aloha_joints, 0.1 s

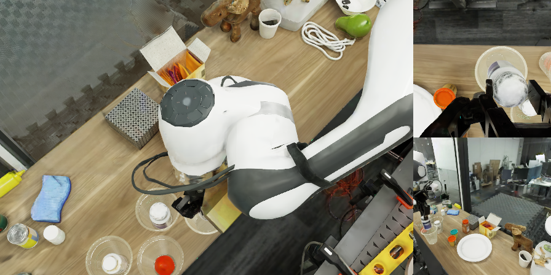R joints -34 28 63 -128 -30 130 48, 440 256 207, -13 0 -99, -1 100 0, 39. Camera 289 415 989, 29 -29 -91, -71 -71 0
[-0.590, 0.488, 1.106, -2.238, -0.523, 2.278, 0.845, 0.48]

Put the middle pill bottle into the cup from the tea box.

[-0.577, 0.515, 1.095, -2.211, -0.530, 2.261, 0.845, 0.00]
